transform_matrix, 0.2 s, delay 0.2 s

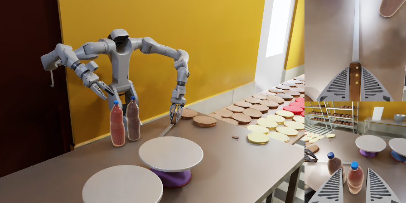R 403 -383 308, 73 33 -60, 41 -91 0, 69. L 495 80 48, 15 -39 -91, -93 -37 0, 33. Camera 1669 -1187 812, -70 63 -34, 67 74 0
right matrix: 0.551 0.413 0.726 0.403 0.251 -0.911 0.328 -0.383 0.796 0.001 -0.605 0.308; gripper: 0.069
left matrix: 0.336 -0.929 0.152 0.495 -0.842 -0.369 -0.394 0.080 0.422 0.005 -0.907 0.048; gripper: 0.033

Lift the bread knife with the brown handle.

right matrix: 0.552 0.413 0.724 0.403 0.250 -0.911 0.328 -0.383 0.795 0.000 -0.606 0.308; gripper: 0.070
left matrix: 0.141 -0.988 0.062 0.533 -0.894 -0.154 -0.421 0.070 0.426 0.004 -0.905 0.049; gripper: 0.000
